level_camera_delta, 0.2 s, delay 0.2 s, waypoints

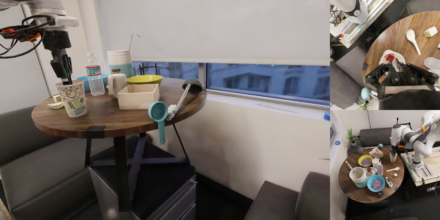R -333 115 569, 0 100 1, -26 -1 97, 18. Camera 223, -2 37 93, 100 6 0

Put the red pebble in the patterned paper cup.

R499499498499499501499
